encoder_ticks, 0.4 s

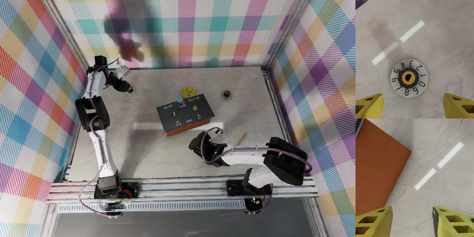R joints 61 81 29 -9 45 99, 236 -126 56, 79 -5 -62, -49 -66 -57, 39. L joints 8 138 125 -53 27 45, 565 312 91, 42 -39 -82, -67 -74 1, 56. Camera -162 21 959, 49 -1 -87, -2 -100 -1
2744,2971,2381,1942,2561,3174,39,2143,3613,3466,1448,2354,2556,56

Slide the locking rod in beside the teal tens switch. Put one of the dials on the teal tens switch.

2729,2925,2395,1650,2552,3212,38,2137,3679,3536,1406,2302,2542,56
